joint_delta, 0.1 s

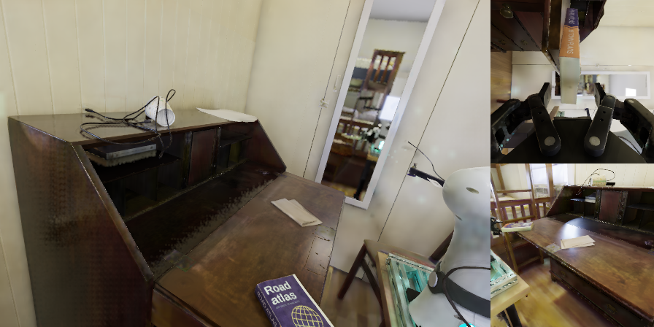R joints 114 66 -35 -105 -16 85 57, 232 271 -4, 42 -91 2, 1 3 100, 64. Camera 341 583 428, 32 -89 -32, -91 -39 17

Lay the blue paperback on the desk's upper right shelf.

R504482492441489555517501
